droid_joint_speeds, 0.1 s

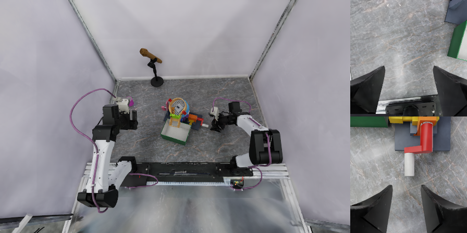R joints 2 82 42 -28 -46 -60, 269 -191 76, 22 73 -65, 95 -30 -1, 48. L joints 0 46 59 -57 4 4, 215 293 238, 71 -7 -71, -10 -100 0, 77. Camera -173 0 971, 50 5 -87, 1 -100 -5

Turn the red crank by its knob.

[0.10, 0.06, -0.04, 0.20, 0.10, 0.20, 0.43, 0.00, 0.00, 0.00, 0.00, 0.00, 0.00, 0.08]
